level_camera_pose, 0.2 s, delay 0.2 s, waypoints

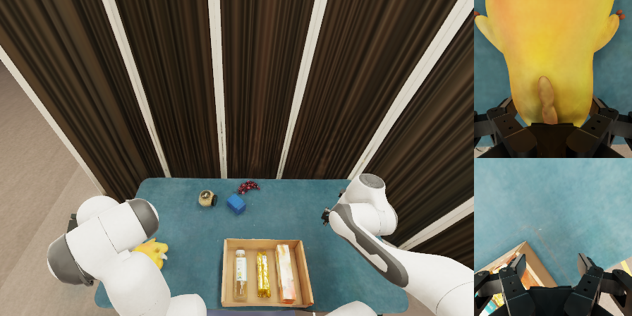R 407 846 389, 0 100 0, 85 0 -53, 66. L -526 1069 360, 0 100 0, -6 0 -100, 85. Camera 1120, 0 73 68, 100 0 0
R602712347500600500585500447066 L368767340500600500494500400085

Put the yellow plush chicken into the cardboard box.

R602712347500600500584500446066 L369767340500600500494500400045
